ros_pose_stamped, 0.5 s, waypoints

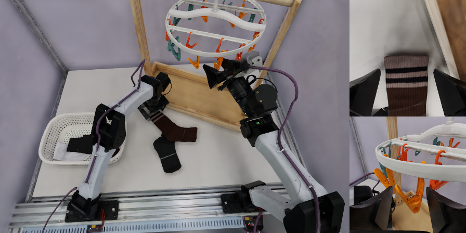R 357 -169 411, 82 47 33, 50 -86 -1, 54. L 434 61 21, 27 21 -94, 62 -78 0, 85. Camera -126 -29 888, 52 -1 -85, -5 -100 -2
right_pose: {position: {x: 0.3573, y: -0.1685, z: 0.4106}, orientation: {x: -0.559, y: -0.147, z: -0.787, w: 0.215}}
right_gripper: {position: 0.0540}
left_pose: {position: {x: 0.4335, y: 0.0608, z: 0.0213}, orientation: {x: -0.929, y: -0.326, z: -0.164, w: 0.057}}
left_gripper: {position: 0.0852}

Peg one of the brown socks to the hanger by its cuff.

right_pose: {position: {x: 0.3573, y: -0.1686, z: 0.4107}, orientation: {x: -0.560, y: -0.147, z: -0.786, w: 0.216}}
right_gripper: {position: 0.0541}
left_pose: {position: {x: 0.4321, y: 0.0597, z: 0.0156}, orientation: {x: -0.932, y: -0.322, z: -0.159, w: 0.057}}
left_gripper: {position: 0.0848}
